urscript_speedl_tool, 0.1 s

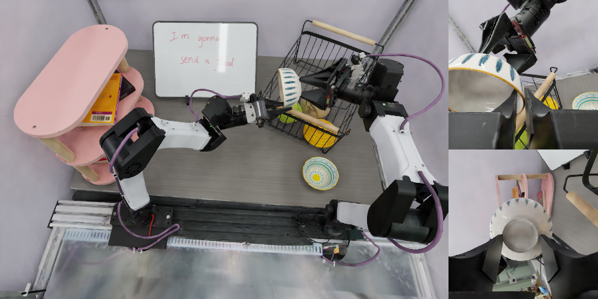R 228 562 494, -78 20 59, 20 98 -6, 54. L 178 591 444, 95 -30 6, 19 42 -89, 6. Camera 887, 0 89 46, 100 0 0

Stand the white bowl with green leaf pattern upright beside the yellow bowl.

speedl(in_tool([0.000, 0.000, 0.000, 0.00, 0.00, 0.00]), a=5) # right
rq_move(199) # right
speedl(in_tool([0.000, 0.000, 0.000, 0.00, 0.00, 0.00]), a=5) # left
rq_move(255) # left
